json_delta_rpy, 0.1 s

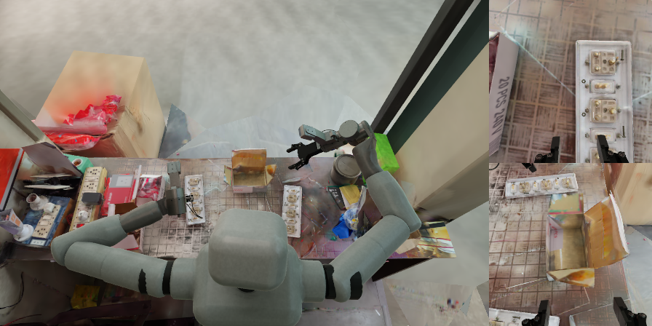R 485 -164 186, -3 75 -66, 100 5 0, 70. L 352 267 69, 43 8 -90, 20 -98 1, 41. Camera -122 2 1182, 51 2 -86, 2 -100 0

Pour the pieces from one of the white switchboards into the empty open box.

{"left": {"grip": 0.53}}
